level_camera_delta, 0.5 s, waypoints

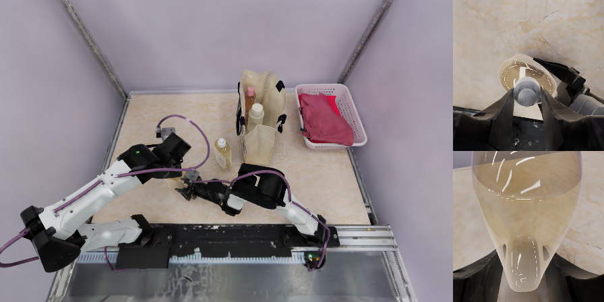R -217 805 313, -92 3 38, 38 0 92, 47. L -216 670 315, -14 82 56, 99 9 12, 30. Camera 854, -3 86 50, 100 3 0

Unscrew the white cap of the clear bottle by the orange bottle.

R500501498499499500458 L499477498502466503470
